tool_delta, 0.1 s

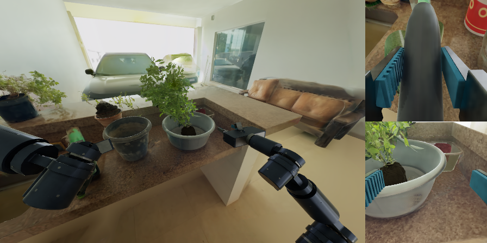R 238 352 527, -29 26 92, 95 -1 30, 80. L -409 364 341, -64 58 51, 67 9 73, 31. Base. Camera 589, 0 51 86, 100 0 0

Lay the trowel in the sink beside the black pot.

R500500500 L525462529505499492469 B500500500
